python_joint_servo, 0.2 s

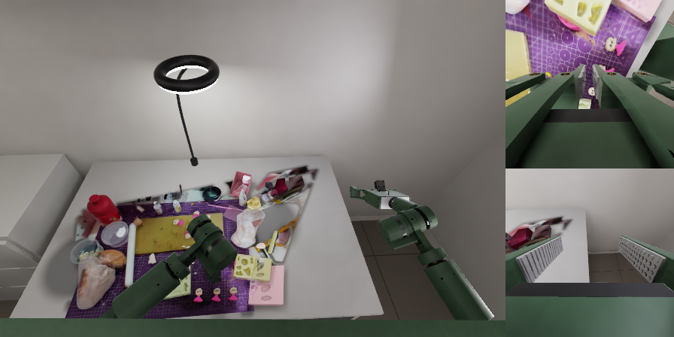R joints 112 -88 72 77 -9 -52 -157, 671 -429 174, 75 -2 -66, -2 -100 2, 85. L joints -92 -114 138 -80 15 99 21, 383 115 65, 0 0 -100, -94 -35 0, 11. Torso joints 344. Base. Camera 114 -2 905, 67 -1 -74, 0 -100 1
right.servo_j([1.947, -1.532, 1.264, 1.348, -0.163, -0.901, -2.748])
right.gripper.move(0.085)
left.servo_j([-1.603, -1.993, 2.410, -1.391, 0.254, 1.729, 0.365])
left.gripper.move(0.011)
torso.move(0.344)
base.move(0.000, 0.000, 0.000)

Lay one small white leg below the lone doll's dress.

left.servo_j([-1.681, -2.011, 2.250, -1.328, 0.263, 1.697, 0.212])
left.gripper.move(0.017)
